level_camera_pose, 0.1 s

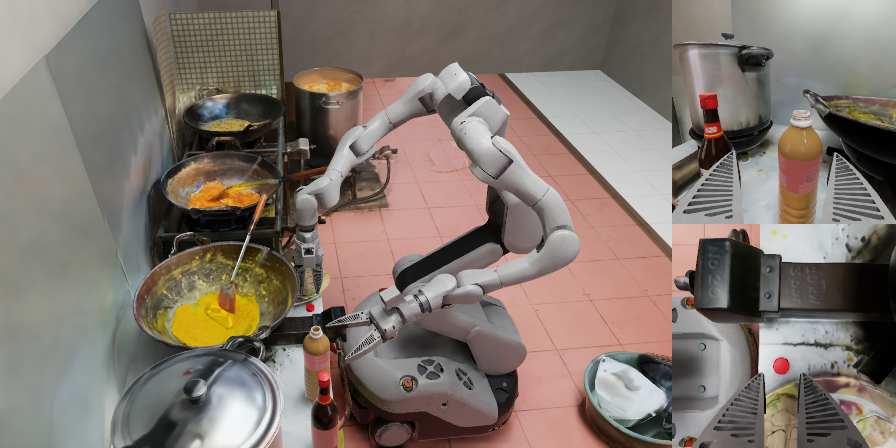R -90 1306 1512, 1 99 -10, -99 0 -10, 45. L 8 1167 1138, -90 22 -38, -39 0 92, 119. Camera 1382, 0 56 83, 100 0 0
R477826628501599490401500490045 L502792534410522462461500592119

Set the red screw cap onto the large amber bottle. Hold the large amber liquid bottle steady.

R477826628501599490401500490046 L502794537410523463462500592120
